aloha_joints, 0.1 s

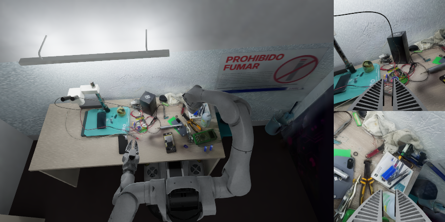R joints 55 -7 -151 -95 148 -44 -21, 583 -170 208, 37 -21 -91, 52 -76 39, 25. L joints 159 22 -19 -166 -13 27 10, 370 271 184, 93 -2 -37, -13 -95 -28, 17. Camera -146 49 1367, 53 -1 -85, -6 -100 -2
[2.772, 0.386, -0.339, -2.901, -0.219, 0.468, 0.168, 0.15, 0.965, -0.124, -2.643, -1.657, 2.590, -0.767, -0.367, 0.21]

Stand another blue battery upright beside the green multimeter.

[2.772, 0.386, -0.339, -2.901, -0.219, 0.468, 0.168, 0.15, 0.964, -0.159, -2.668, -1.756, 2.656, -0.589, -0.481, 0.20]
